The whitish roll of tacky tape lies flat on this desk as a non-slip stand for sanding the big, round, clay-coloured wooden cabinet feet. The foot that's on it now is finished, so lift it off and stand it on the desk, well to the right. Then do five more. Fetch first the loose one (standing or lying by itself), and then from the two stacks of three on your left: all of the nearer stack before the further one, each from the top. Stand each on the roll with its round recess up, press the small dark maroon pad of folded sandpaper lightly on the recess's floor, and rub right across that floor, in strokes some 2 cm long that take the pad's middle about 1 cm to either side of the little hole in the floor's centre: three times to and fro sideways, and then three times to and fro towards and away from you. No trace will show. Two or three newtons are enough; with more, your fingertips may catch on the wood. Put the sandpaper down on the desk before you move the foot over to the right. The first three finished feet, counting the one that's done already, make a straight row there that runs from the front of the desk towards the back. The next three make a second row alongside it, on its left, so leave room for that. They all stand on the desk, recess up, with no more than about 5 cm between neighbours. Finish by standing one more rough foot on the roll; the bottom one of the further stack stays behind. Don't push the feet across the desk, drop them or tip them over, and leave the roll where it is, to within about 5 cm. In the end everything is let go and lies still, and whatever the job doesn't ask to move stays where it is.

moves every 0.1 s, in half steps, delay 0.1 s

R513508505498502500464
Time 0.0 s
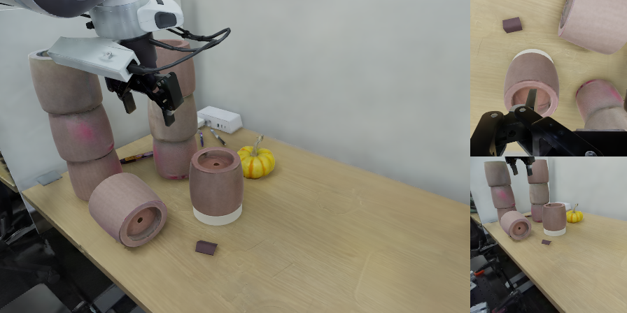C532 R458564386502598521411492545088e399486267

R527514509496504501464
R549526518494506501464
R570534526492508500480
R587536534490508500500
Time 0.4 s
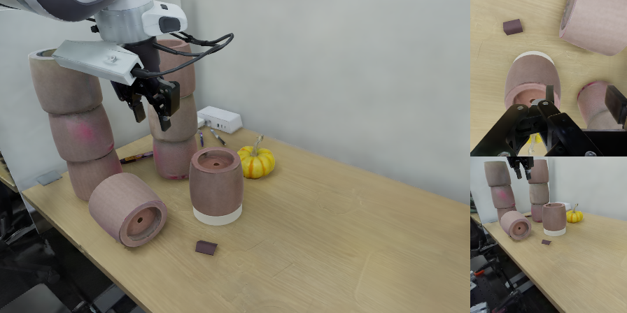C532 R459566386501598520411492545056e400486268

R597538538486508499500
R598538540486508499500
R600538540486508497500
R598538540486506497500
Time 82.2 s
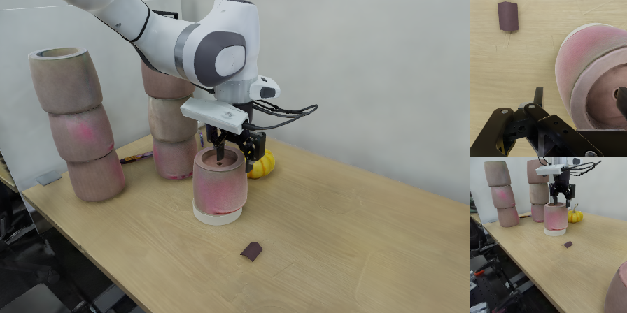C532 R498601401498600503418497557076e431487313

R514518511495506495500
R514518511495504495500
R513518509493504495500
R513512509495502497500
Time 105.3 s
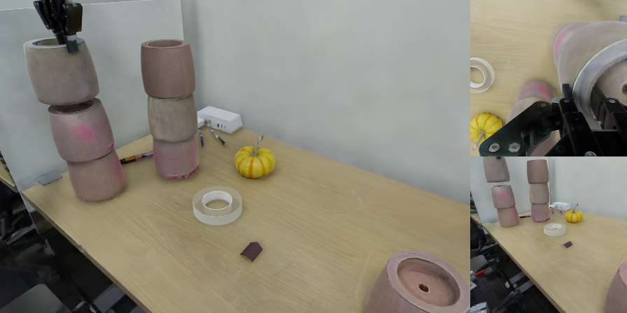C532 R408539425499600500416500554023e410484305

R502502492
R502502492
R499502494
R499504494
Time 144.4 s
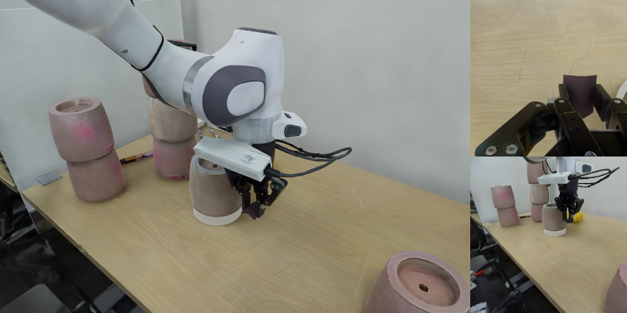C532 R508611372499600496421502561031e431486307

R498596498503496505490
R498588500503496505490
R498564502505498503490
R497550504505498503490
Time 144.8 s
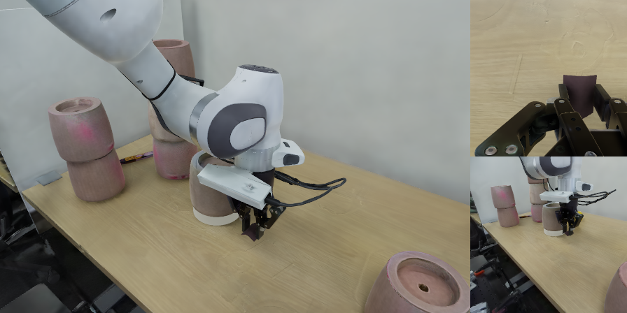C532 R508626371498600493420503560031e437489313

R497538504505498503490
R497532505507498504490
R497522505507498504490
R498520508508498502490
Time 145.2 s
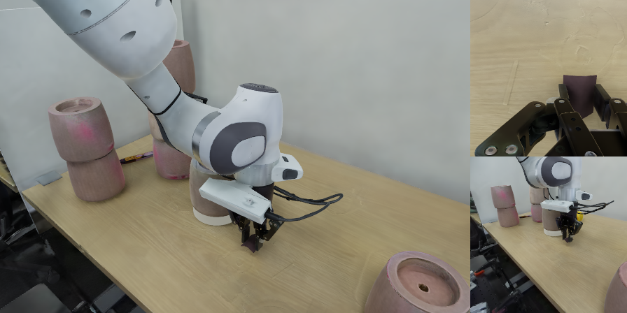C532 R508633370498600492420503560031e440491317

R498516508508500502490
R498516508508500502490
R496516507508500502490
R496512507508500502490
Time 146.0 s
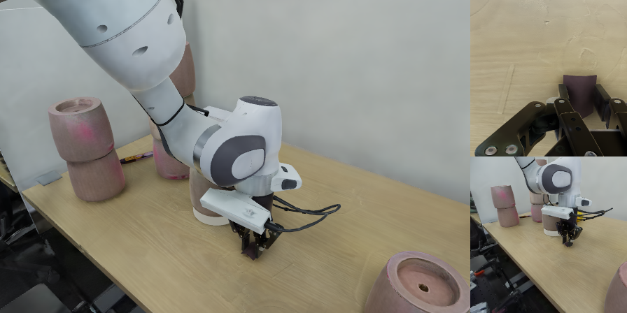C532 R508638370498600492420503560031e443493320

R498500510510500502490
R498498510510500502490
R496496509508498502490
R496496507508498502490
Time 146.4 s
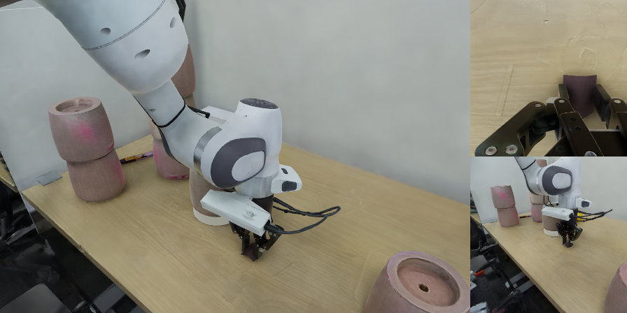C532 R508639370498600492420503560031e443494320

R497496505506500501490
R495496503
R496498499
R495498497
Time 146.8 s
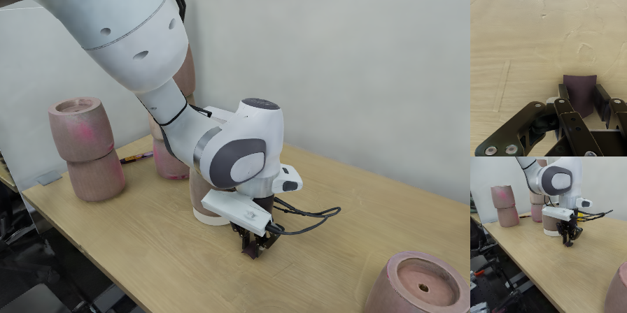C532 R508639371497600495420501560031e443494320

R495498497
R495498497
R496496497
R496496497
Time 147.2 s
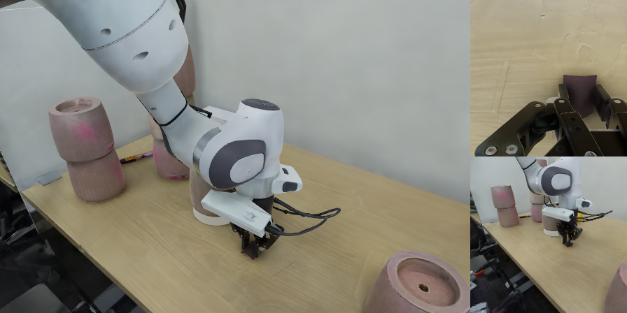C532 R508639371497600495420500560031e443494320

R498496498
R498496498
R498494498
R498494500
R498494500
R498496500
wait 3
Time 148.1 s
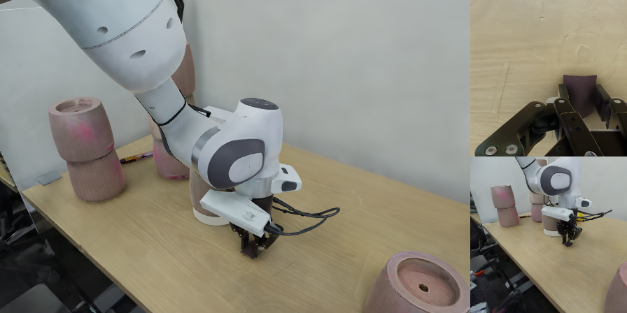C532 R508638371497600495420500560031e443494319

R500502500500500500514
R500502500500500500506
R500502500500500500515
R500500500500500500512
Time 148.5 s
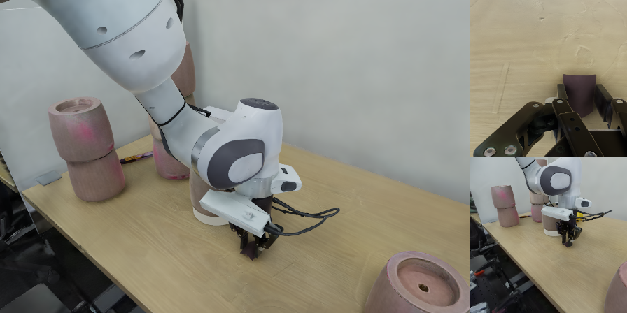C532 R508638371497600495420500560034e443493319

R502482500500500500508
R502466500
R500440500502500500500
R498418498502500500500
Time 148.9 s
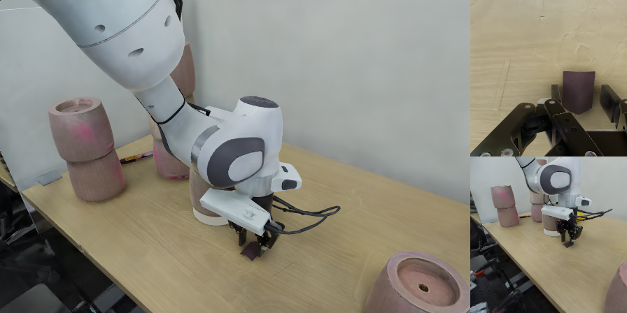C532 R508637372498600496420500560046e442493318

R497404495502500498500
R495398493
R494398489502500498500
R494402487
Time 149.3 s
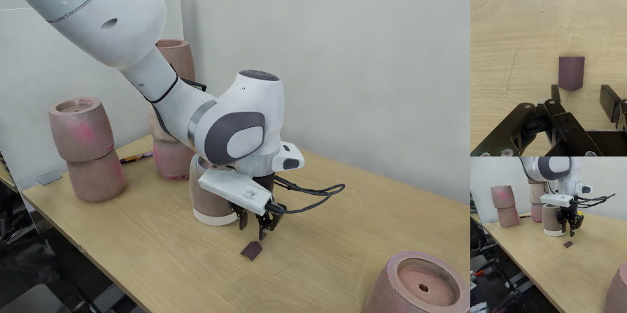C532 R508626373499600498420500560046e437489313

R496406491502500498530
R495410497500500498530
R492414509501500496530
R488416520501500496517
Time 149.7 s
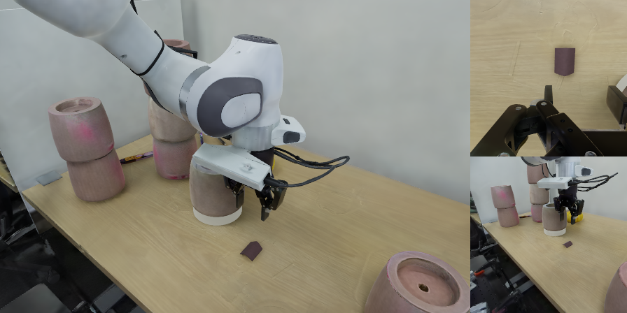C532 R507610373500600502420499559065e429485305

R484426540
R479432555500500498500
R478446571
R478460581500504498500
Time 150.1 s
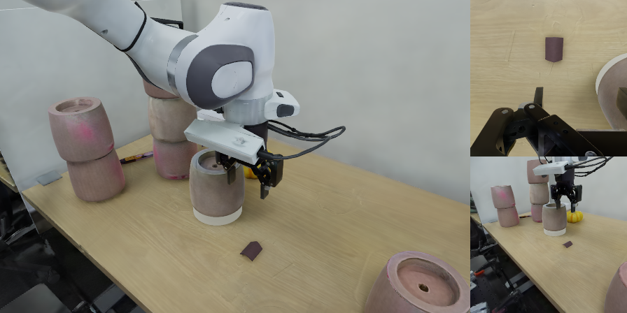C532 R505599378502600505418499558076e424484301

R477472587
R476482589500506498500
R487492567
R494508562
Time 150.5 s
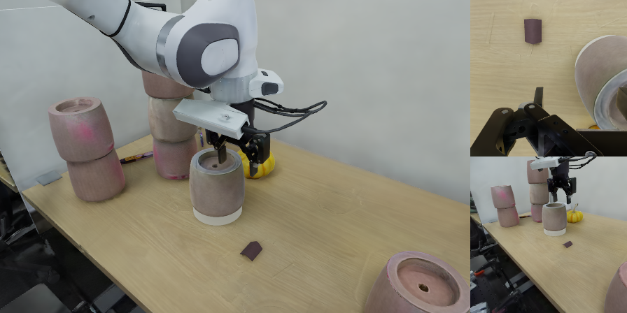C532 R499594389504600507418499558076e423483302

R498522559496504499500
R502528562
R506536554
R512540543498506498500
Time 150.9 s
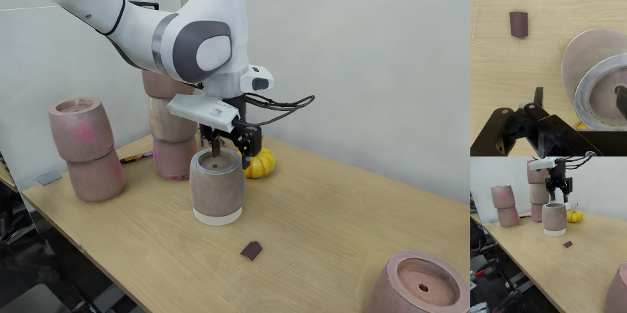C532 R496595395504600507418499557076e424484304

R518540532498506498500
R518538524498506498500
R516534522
R515526519
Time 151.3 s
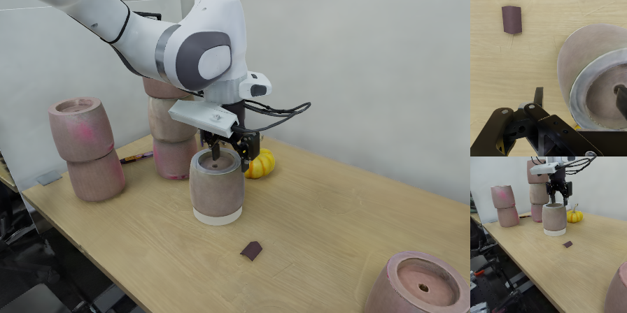C532 R496598397504600508418499558076e425485307

R513526517
R513528517
R511530516
R511526515
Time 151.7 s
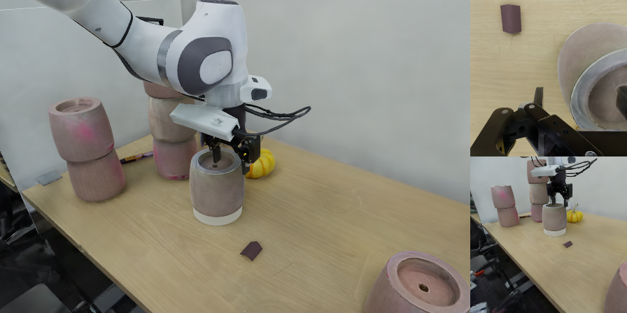C532 R497600398504600508418499558076e426485308

R509522514
R509518514
R509516514
R509516514
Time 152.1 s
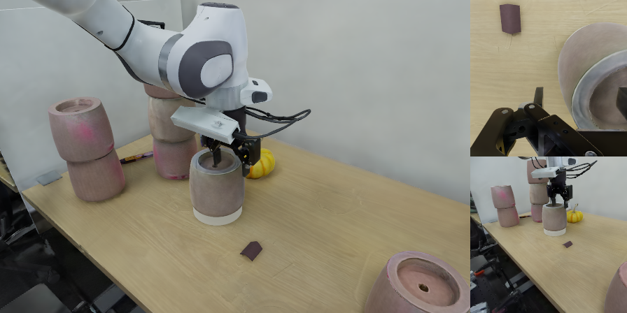C532 R497602398504600508418499558076e427485309

R509516514
R510514512
R510510510
R511504506
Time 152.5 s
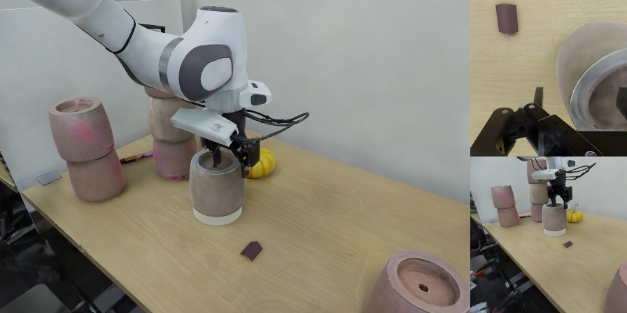C532 R496604399504600508420498560076e428486310

R511498504
R508494500
R505494497
R501496496
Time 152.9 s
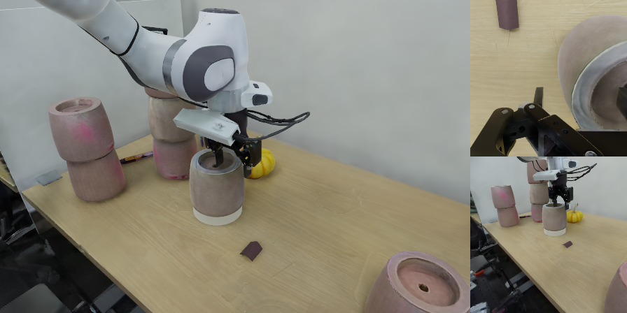C532 R498604400505600507420500560076e429486311

R497498495
R495498495
R495498495
R497498495
R497498495
R497498495
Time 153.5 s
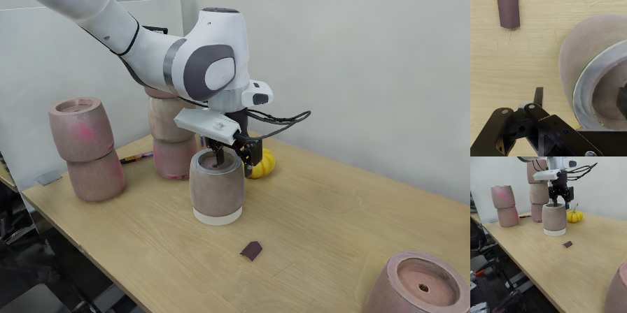C532 R498604400505600507420500560076e429486311

R497498495
R498498498
hold
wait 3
R498498498500500500460
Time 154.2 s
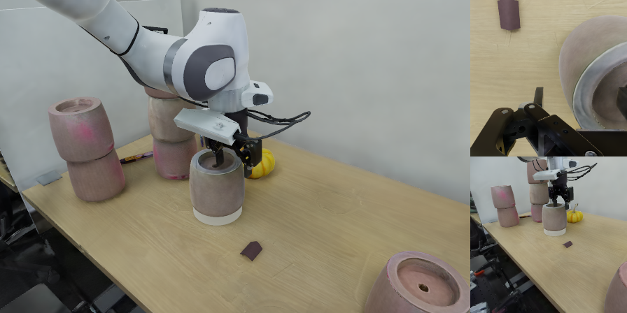C532 R498604400505600507420500560076e429486311

R498498498500500500460
R498498498500500500460
R498498498500500500460
R498498498500500500460
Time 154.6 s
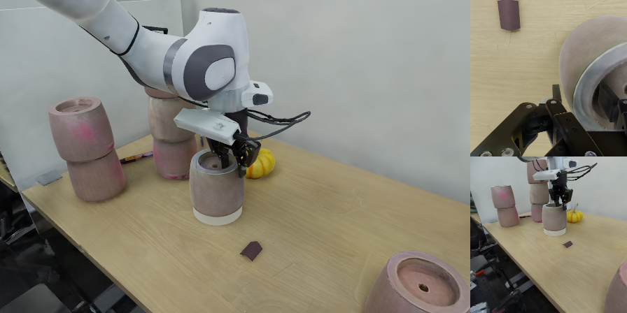C532 R498604400505600507420500560040e429486311

R500498498500500500465
R500500498500500500477
R500500498500500500477
R500490498500500500477
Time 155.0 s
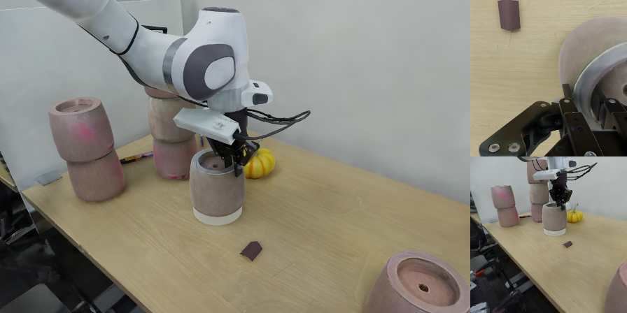C532 R498604400505600506420500559023e429486311

R500480498
R500466498
R500452498
R502452502
R504454509
R506460513505500497490
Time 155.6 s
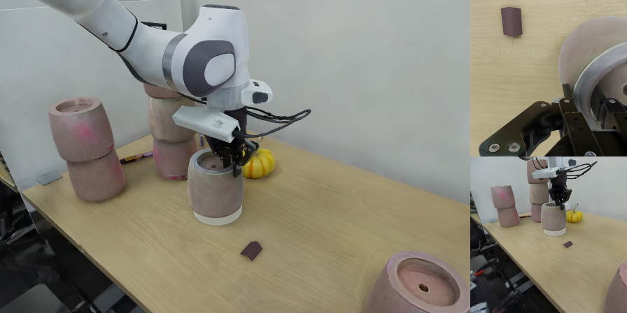C532 R497602398503600504420500559023e428486310

R507466514505500497490
R507468514505500497490
R506472513
R504478509
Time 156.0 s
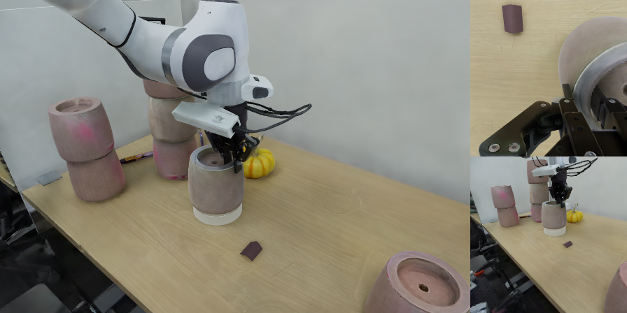C532 R498600399504600505420500559023e427486310

R501488504
hold
R498504502
R498506502
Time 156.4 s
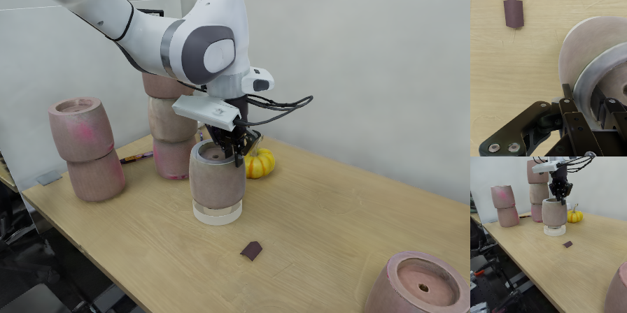C532 R498597400505600507420500559023e427485309

R498506502
R517506497500502500490
R534506493500504500490
R562506486500508500490
R587506483500512500490
R605506482500512500490
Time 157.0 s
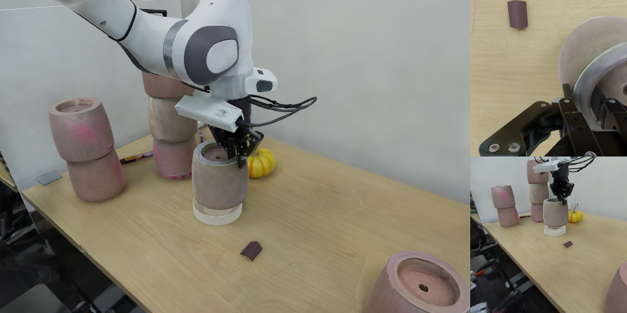C532 R501597398505600506421500561023e428485309

R613508486500512502490
R613512488500510502490
R610514491500508502490
R607514493500506502490
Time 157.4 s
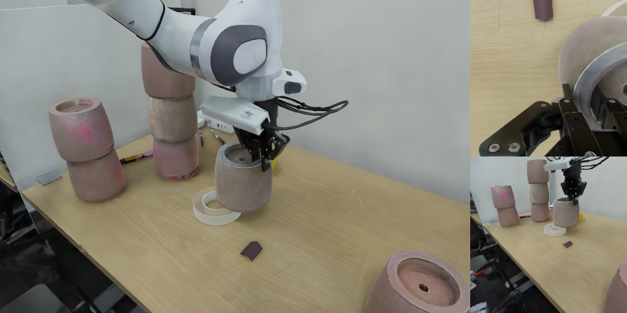C532 R515596394507600506427501568023e432487311

R606512492502506502490
R606512492502506502490
R606510490501506504490
R606512490501506504490
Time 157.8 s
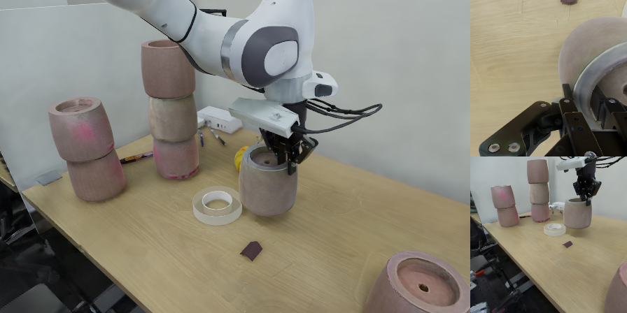C532 R529596390508600505431502573023e438490314

R606512492503506505490
R606514492505508505490
R604514490505508505490
R601514485505508505490
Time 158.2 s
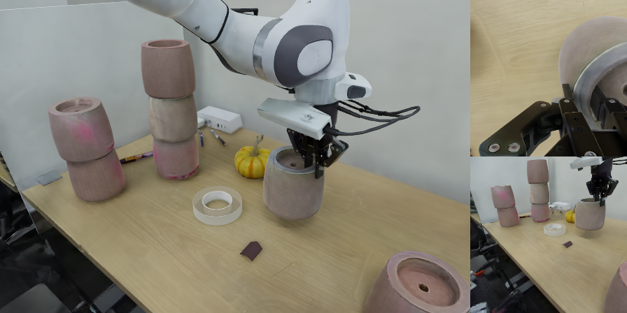C532 R543596386509600503436503577023e444493317

R599514483505506505490
R598516479505506505490
R597516474505506505490
R596516470505506505490
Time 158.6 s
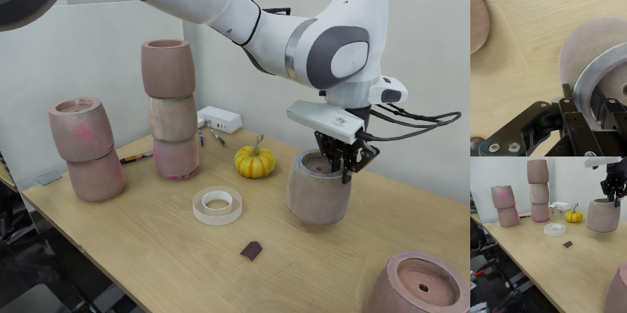C532 R556595381509600502441504581023e451498319

R594516468507506505490
R593516465507506505490
R591516463507506505490
R591516463505506503490
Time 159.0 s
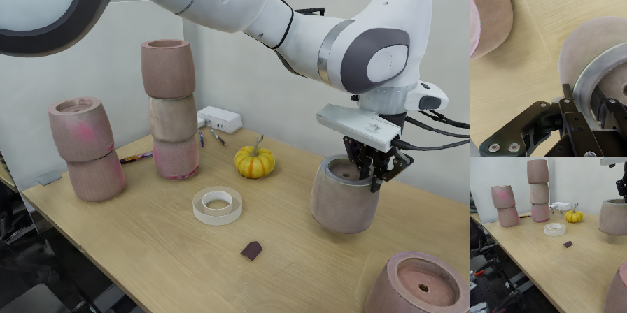C532 R568595374509600502447503585023e458502320

R589518463505506503490
R589518463505506503490
R589520461507506504490
R589520461507506504490
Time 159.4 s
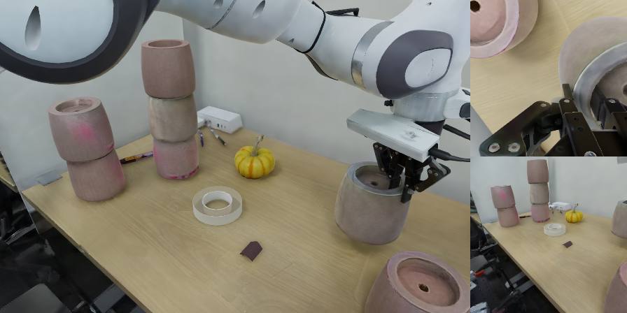C532 R579595365509600501453504588023e464507320

R592520459507504504490
R592522459507504504490
R593524461507504504490
R591532465508504502490
